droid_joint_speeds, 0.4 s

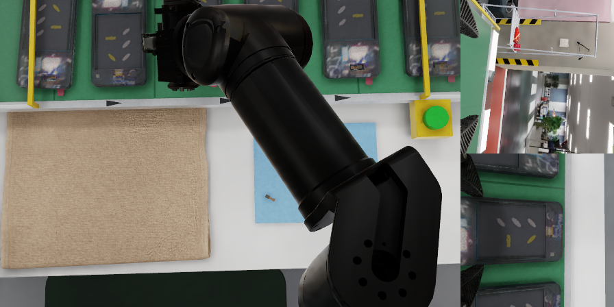R joints -75 -20 82 -50 -118 46 -45, 615 -133 45, 34 1 -94, 0 -100 -1, 86. L joints 21 19 8 -112 25 -2 5, 497 362 165, 100 9 -4, 9 -99 8, 95. Camera 341 -201 840, 12 2 -99, -2 -100 -3

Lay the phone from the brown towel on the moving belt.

[0.01, 0.00, 0.00, -0.01, -0.01, -0.02, -0.02, 0.00, 0.00, 0.00, 0.00, 0.00, 0.00, 0.00, 0.00, 0.00]
